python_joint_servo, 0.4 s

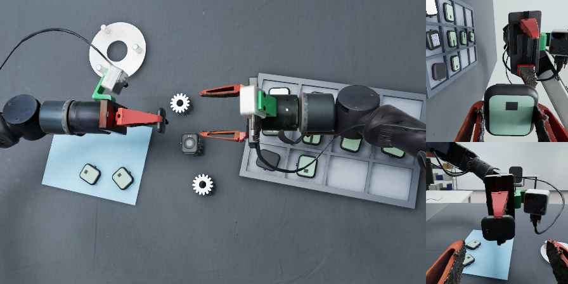R joints 12 140 -92 98 -44 -125, 447 -69 196, 2 100 9, 100 -2 0, 58. L joints -15 144 -91 -78 36 23, 443 28 179, -4 -99 -13, -8 -12 99, 37. Camera 298 -215 852, 15 21 -97, 0 -98 -21
right.servo_j([0.217, 2.438, -1.600, 1.703, -0.766, -2.189])
right.gripper.move(0.058)
left.servo_j([-0.267, 2.519, -1.595, -1.367, 0.632, 0.393])
left.gripper.move(0.037)

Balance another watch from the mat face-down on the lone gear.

right.servo_j([0.190, 2.457, -1.597, 1.770, -0.760, -2.266])
right.gripper.move(0.059)
left.servo_j([-0.232, 2.595, -1.643, -1.565, 0.636, 0.501])
left.gripper.move(0.024)
